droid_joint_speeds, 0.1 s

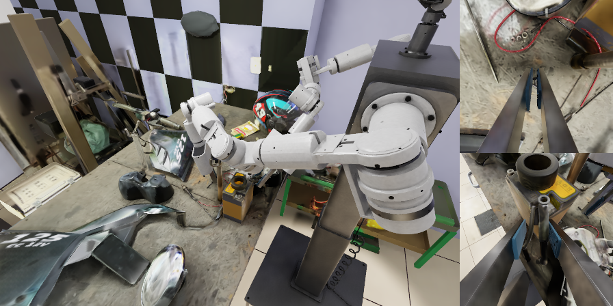R joints -27 116 6 -78 34 67 42, 301 201 119, 35 60 -72, 87 -50 0, 29. L joints -149 -100 144 -36 -54 95 109, 487 202 33, -26 -9 -96, -54 84 6, 6. Camera 87 747 696, 41 -67 -62, -86 -51 0

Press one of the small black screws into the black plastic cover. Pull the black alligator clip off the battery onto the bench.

[0.05, 0.00, 0.39, -0.17, 0.06, 0.35, -0.24, 1.00, -0.44, -0.45, -0.02, 0.88, 0.25, -0.45, -0.69, 0.99]
